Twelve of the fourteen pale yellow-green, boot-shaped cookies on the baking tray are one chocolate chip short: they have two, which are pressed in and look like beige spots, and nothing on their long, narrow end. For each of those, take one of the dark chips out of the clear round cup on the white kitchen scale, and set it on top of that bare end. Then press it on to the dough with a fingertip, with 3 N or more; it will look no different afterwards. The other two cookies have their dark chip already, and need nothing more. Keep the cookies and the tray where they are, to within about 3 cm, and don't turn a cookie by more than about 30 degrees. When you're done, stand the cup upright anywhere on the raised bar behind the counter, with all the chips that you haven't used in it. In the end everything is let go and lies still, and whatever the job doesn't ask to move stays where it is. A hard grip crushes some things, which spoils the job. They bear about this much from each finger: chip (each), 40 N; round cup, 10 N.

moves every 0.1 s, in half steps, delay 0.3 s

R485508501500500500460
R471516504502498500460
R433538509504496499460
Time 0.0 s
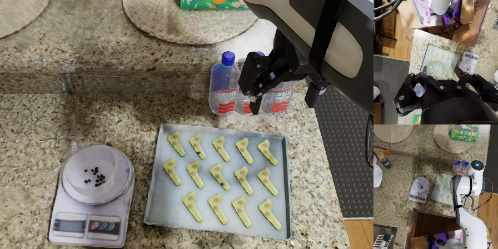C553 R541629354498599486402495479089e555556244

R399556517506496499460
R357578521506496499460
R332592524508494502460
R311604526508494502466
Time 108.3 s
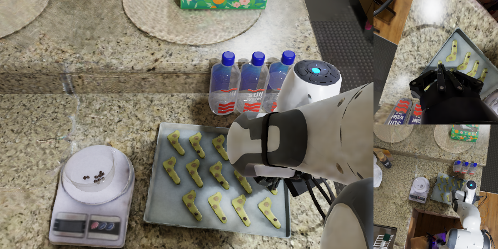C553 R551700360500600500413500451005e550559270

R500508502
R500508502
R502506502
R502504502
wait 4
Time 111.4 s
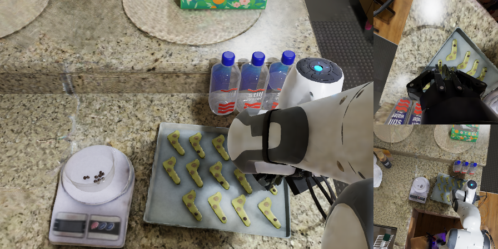C553 R551699360500600500413500451021e550559270

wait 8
R500500502506500501491
R499500504513500505491
R499502506518500510494
R497500504520500512500
R498500500515500509500
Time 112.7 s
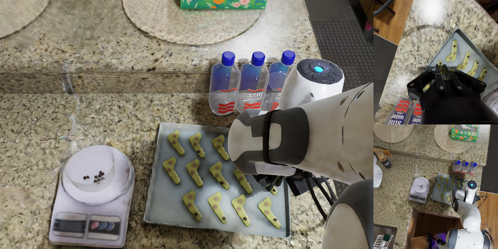C553 R551700360499600503413500451012e550558269

R498500500509500504500
R498498502506500501500
R497496504
R497496504
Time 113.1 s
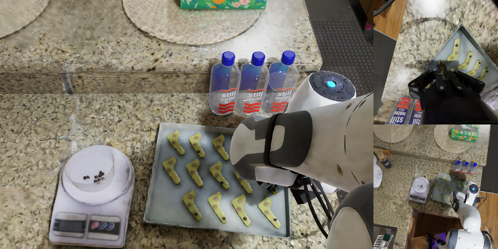C553 R551701360495600508413500451013e550558269

R497496504
R497496504
R498496502
R496498499
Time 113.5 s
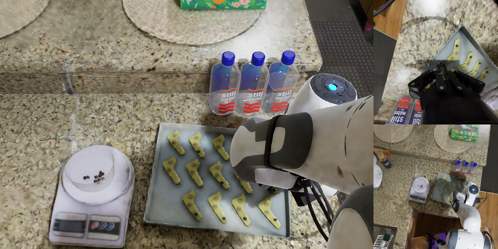C553 R551701360495599509413500450013e550558269

hold
hold
hold
hold
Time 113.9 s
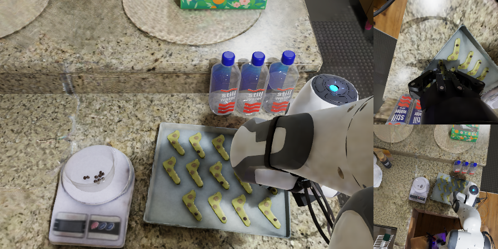C553 R551700361495599510413500451013e550558268

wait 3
R500504500
R498508500
R498508500
R500506502
R502506502
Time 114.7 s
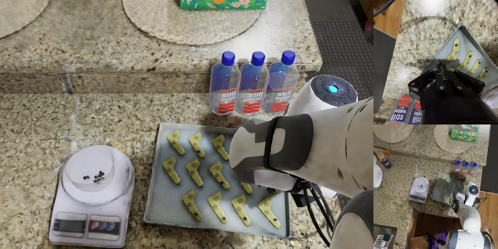C553 R551700360494599510413500451013e550558268

R502504502
R502506502
R502506502
R502506502
R502506502
R502504502
R502504502
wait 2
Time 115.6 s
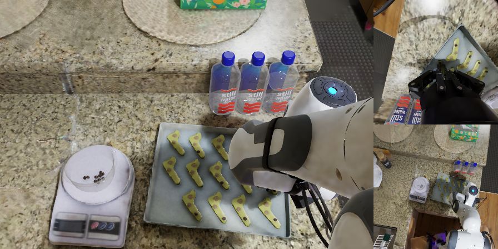C553 R551701360494599510413500451013e550558268

hold
R499498504
R499498504
R499498504500500500487
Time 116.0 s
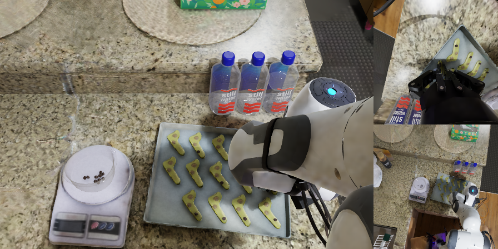C553 R551702360495599510413500451013e550558269

R499498504500500500488
R500500502500500500490
R500500500500500500495
R500500500500500500495
R500500500500500500495
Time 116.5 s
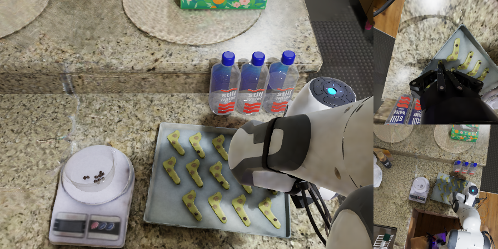C553 R551701360495599511413500451005e550558269

R500490500
R500480500
R494470499498502500495
R491460496
R463466493491508496495
R438472492483514493495
R426482491482516490495
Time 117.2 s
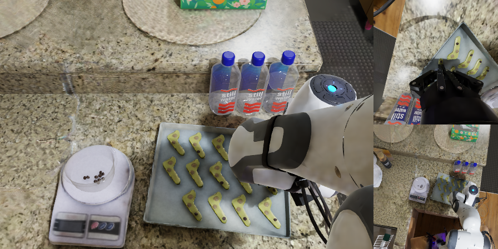C553 R550700362494599511413500450005e550558268

R426490493482516490495
R454506495485512491495
R480518496489510492495
R501524496493506493495
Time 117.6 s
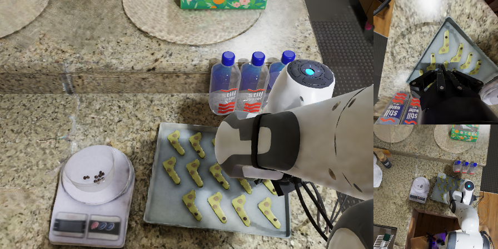C553 R540696361496600504411499455005e549558268

R509524496495506493495
R509516498497504493495
R506508501499504494495
R505502503499504496495
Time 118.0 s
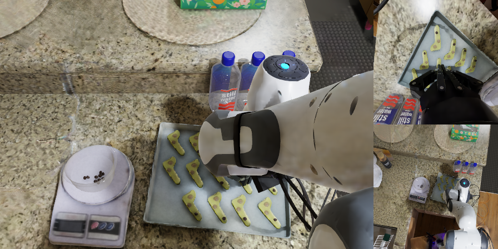C553 R537699361498600501410498457005e547559270

R505498503501504496495
R506498501501504496495
R504498499501504496495
R504498499
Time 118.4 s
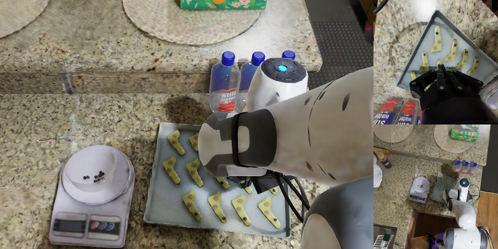C553 R537700361498600500410498457005e547559272

R504498499
hold
R502502498
R502504500
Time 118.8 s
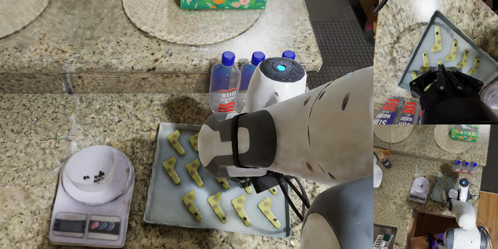C553 R537700361500600500409500458005e546559272

R502504498
R502504498
R500504498
R500504498
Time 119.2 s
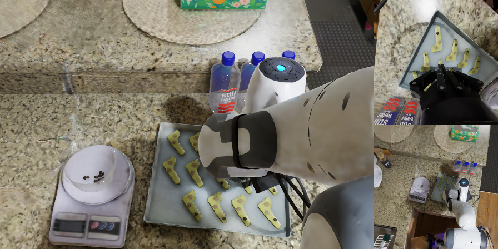C553 R538701361500600500409500459005e546559272

R500506498
R500504498
R500504498
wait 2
R500500498500500500516
R500498498500500500516
R500496498500500500515
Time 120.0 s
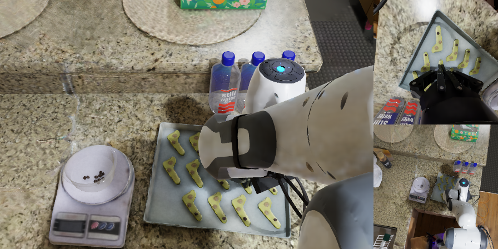C553 R538701361500600500409500458005e546559272

R500494498500500500506
R500490498
R498488498
R498488498
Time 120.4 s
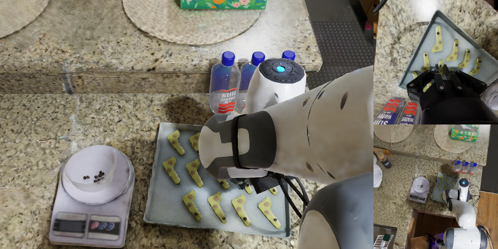C553 R538701361500600500409500459021e546559272

R498488498
R500488498
R500488498
R500488498
R501492496
R499496494
R499498494
R501500494
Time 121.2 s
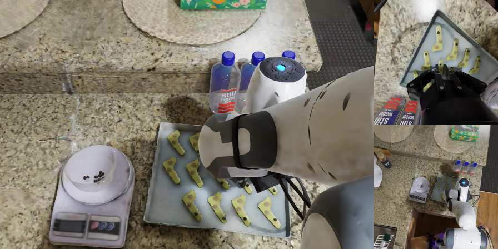C553 R538700362500600501409500458021e547559271

R501502496
hold
hold
hold
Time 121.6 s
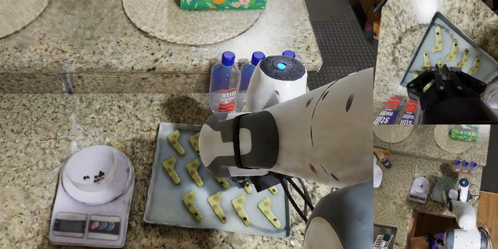C553 R538699361500600500409500458021e547559271

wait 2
R503500496500500500479
R505500495500500500479
R505502493500500500482
R505504495500500500491
R504506499
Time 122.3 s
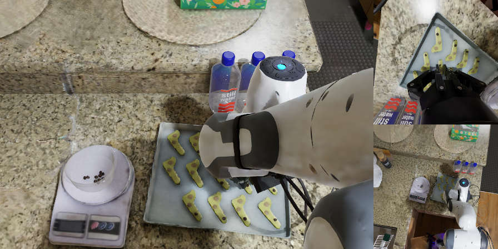C553 R538700361500600500409500459004e547559271

R504510503
R503512505
R501516504
R502522502
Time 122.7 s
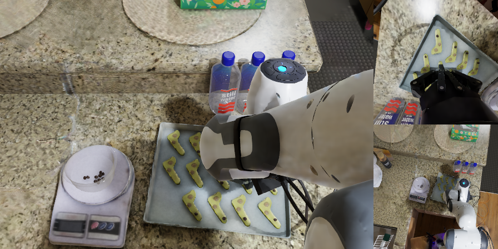C553 R538700360500600499409500459000e547559271

R502528502
R502526502
R502526502
R502526502
R502526502
R502526502
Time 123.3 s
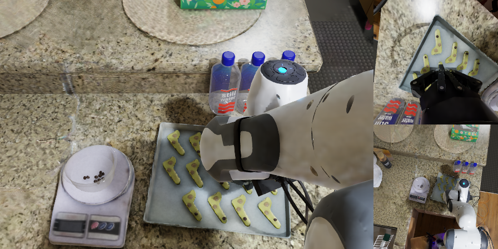C553 R538701359500600499409500459000e547559271

R502526502
R502526502
R502526502
R502526502
R502526502
R502526502
R502526502
R502526502
R502512502
R502498502
R502482502
R502466502
R506466501
R510468502500496500500
R531476506500488500500
R553484509500480500500
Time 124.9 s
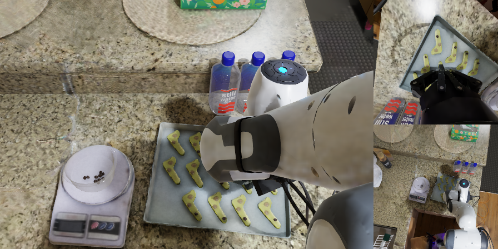C553 R539699360500600500409500458000e547559270

R567488509500474500500
R573488511500472500500
R553494511500478500500
R531498508500484500500
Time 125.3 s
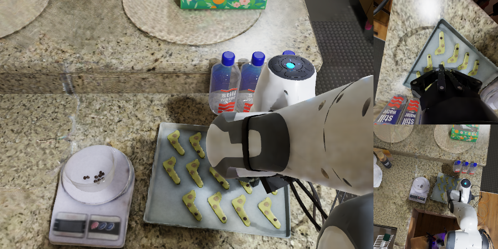C553 R543698360500600500412501453000e548558268

R513502509498490502500
R505504507498492502500
R505504507498494502500
R504502509
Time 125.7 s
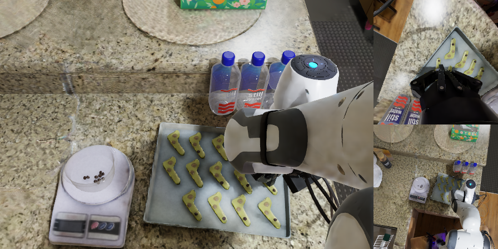C553 R550698360501600500415501447000e550558269

R504500511
R504498511
R504498511
R504498511
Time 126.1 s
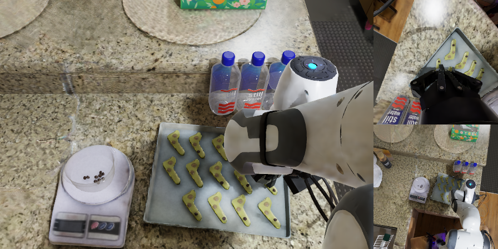C553 R550698360501600500415500447000e550558269

R502498511
R498500508
R497500505
R496500501
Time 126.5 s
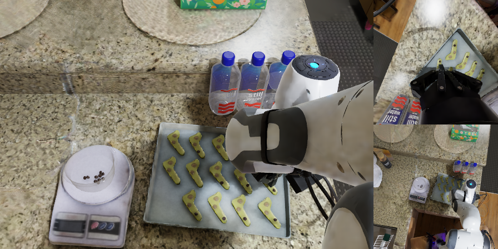C553 R551698361500600500416500445000e550559270

hold
hold
hold
hold
